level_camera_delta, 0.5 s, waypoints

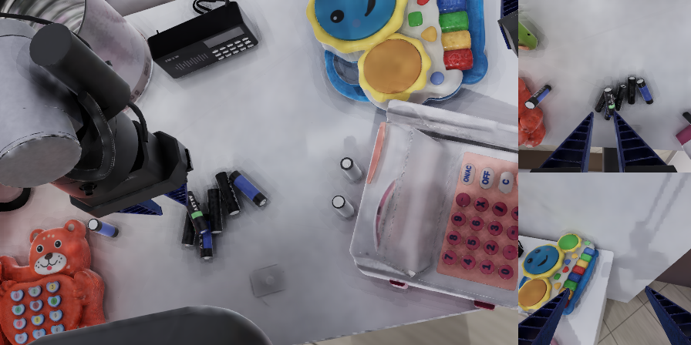R 67 684 359, -33 59 74, 91 0 41, 103. L -342 771 185, 1 100 -4, 96 0 28, 29. Camera 835, -29 92 25, 95 30 0

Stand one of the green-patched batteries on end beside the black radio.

L510537501483482494501
